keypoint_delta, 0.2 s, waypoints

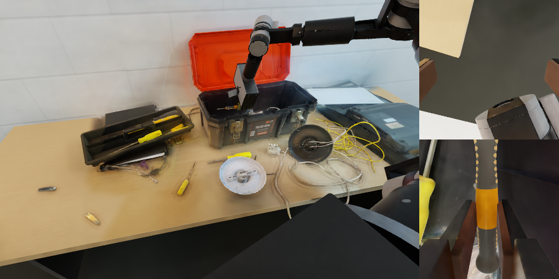R 119 454 711, -7 92 39, -15 -39 91, 12. L -612 261 76, -1 100 -1, 50 0 -86, 74. Base. Head -30 42. Camera 539, 0 67 74, 100 0 0

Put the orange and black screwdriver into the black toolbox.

R499508500498496511502506489 B500500500 E505500
